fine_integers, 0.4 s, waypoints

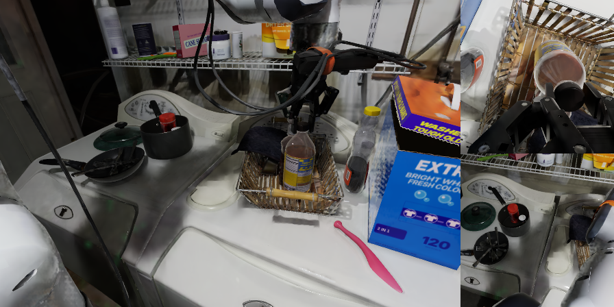R 511 -253 218, -1 1 -100, -60 80 1, 34. Camera -18 -371 463, 74 45 -51, 49 -87 -6
51133,-25294,21811,9858,-29722,-187,3386

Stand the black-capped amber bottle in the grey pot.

50318,-25311,24478,9826,-29790,12,18
